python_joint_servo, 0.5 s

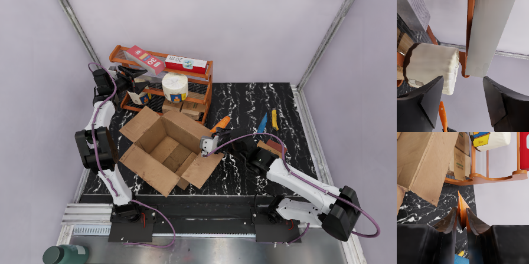R joints 48 65 49 -6 5 -60, 284 -53 247, 69 63 -36, 55 -13 83, 10. L joints 12 112 92 6 48 -83, 542 270 292, 79 -59 -17, 17 -5 98, 60. Camera -159 2 975, 51 3 -86, 1 -100 -2
right.servo_j([0.841, 1.130, 0.855, -0.099, 0.095, -1.042])
right.gripper.move(0.010)
left.servo_j([0.209, 1.952, 1.598, 0.101, 0.840, -1.441])
left.gripper.move(0.060)

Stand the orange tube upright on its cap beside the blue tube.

right.servo_j([0.643, 1.187, 0.843, -0.032, 0.053, -0.668])
right.gripper.move(0.000)
left.servo_j([0.214, 1.956, 1.648, 0.150, 0.848, -1.458])
left.gripper.move(0.061)
